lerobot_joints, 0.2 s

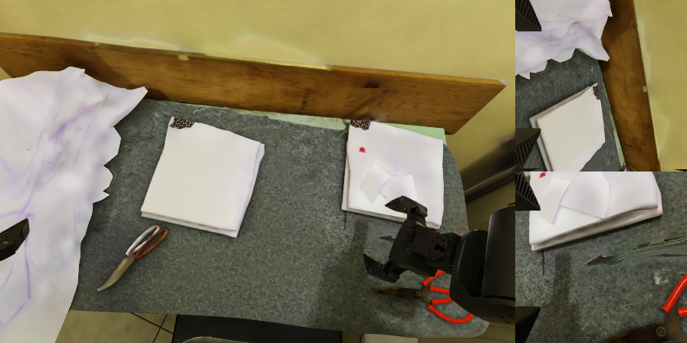R joints 33 -126 -16 -146 92 -40 23, 328 -225 79, 39 16 -91, -89 32 -32, 108. L joints 38 26 81 -147 26 65 -74, 266 442 238, 73 -32 -60, -41 -91 0, 108. Camera 157 12 758, 38 4 -92, 11 -99 0
{"right_j1.pos": 33.3, "right_j2.pos": -125.5, "right_j3.pos": -16.5, "right_j4.pos": -145.6, "right_j5.pos": 92.4, "right_j6.pos": -39.9, "right_j7.pos": 22.8, "right_grip.pos": 100, "left_j1.pos": 37.8, "left_j2.pos": 26.3, "left_j3.pos": 81.1, "left_j4.pos": -147.2, "left_j5.pos": 25.9, "left_j6.pos": 65.5, "left_j7.pos": -74.1, "left_grip.pos": 100}

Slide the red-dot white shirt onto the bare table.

{"right_j1.pos": 35.3, "right_j2.pos": -131.8, "right_j3.pos": -17.4, "right_j4.pos": -144.8, "right_j5.pos": 97.3, "right_j6.pos": -45.7, "right_j7.pos": 24.0, "right_grip.pos": 100, "left_j1.pos": 37.8, "left_j2.pos": 26.3, "left_j3.pos": 81.1, "left_j4.pos": -147.2, "left_j5.pos": 25.9, "left_j6.pos": 65.5, "left_j7.pos": -74.1, "left_grip.pos": 100}
